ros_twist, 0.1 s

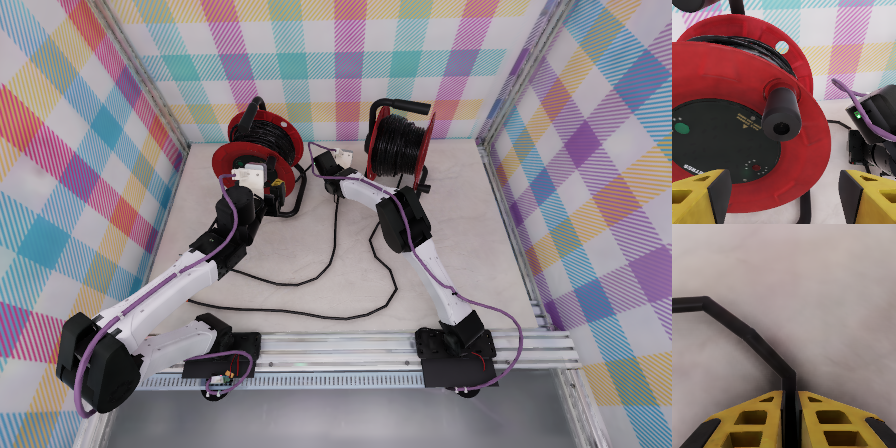R 568 -25 12, 73 -16 -67, -22 -98 0, 8. L 352 178 257, 96 -12 -25, -13 -99 -1, 57. Camera -124 -1 858, 50 0 -86, -1 -100 -1

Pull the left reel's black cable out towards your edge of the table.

right_twist: {linear: {x: -0.099, y: 0.030, z: 0.064}, angular: {x: 0.03, y: -0.11, z: 0.27}}
right_gripper: {position: 0.002}
left_twist: {linear: {x: 0.000, y: 0.000, z: 0.000}, angular: {x: 0.00, y: 0.00, z: 0.00}}
left_gripper: {position: 0.058}
